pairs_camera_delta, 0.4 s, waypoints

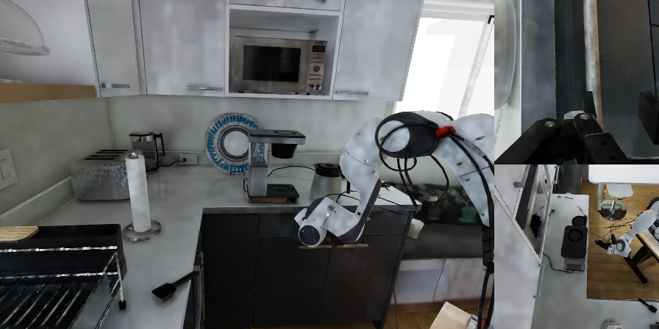R 341 276 1105, 40 12 91, -2 99 -12, 37. Camera 716, 3 -95 -30

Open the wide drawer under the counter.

position x=+35 y=+2 z=+90 rotation rx=+2.3 ry=-0.8 rz=-0.9 grip=+1
